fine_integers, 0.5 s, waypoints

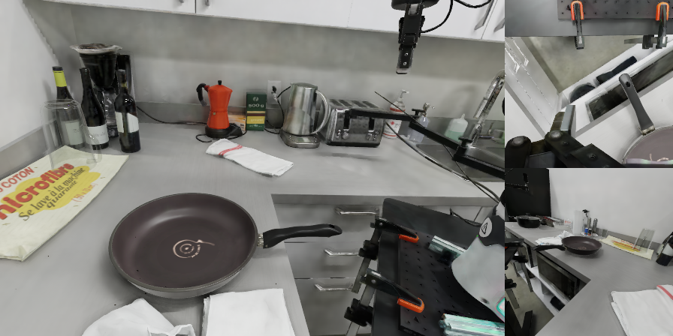R 251 -99 413, -13 12 -98, 3 99 11, 89. Camera 279 519 470, 35 -82 -45, -90 -43 8
25091,-9902,41269,-358,-30034,-1742,8860

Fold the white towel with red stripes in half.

28493,-12934,39317,-3256,-29977,-1638,8176
